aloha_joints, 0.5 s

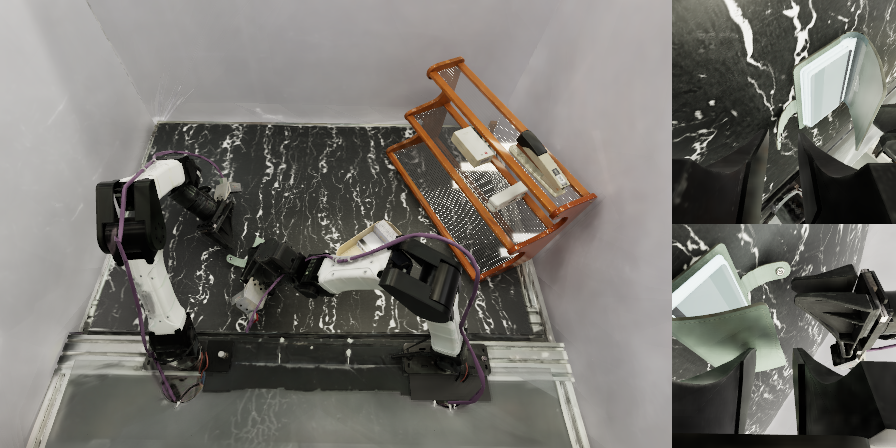R joints 68 110 63 11 0 -90, 224 163 80, 30 75 -59, 22 55 81, 30. L joints 5 117 79 -69 35 28, 284 245 43, -17 -59 -79, -23 -75 62, 22. Camera -179 -40 931, 51 0 -86, 1 -100 1
[0.090, 2.038, 1.380, -1.205, 0.608, 0.482, 0.24, 1.193, 1.922, 1.098, 0.190, 0.008, -1.563, 0.33]

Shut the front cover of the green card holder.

[0.193, 2.043, 1.627, -1.551, 0.599, 0.600, 0.24, 1.194, 1.989, 1.142, 0.210, 0.011, -1.563, 0.33]
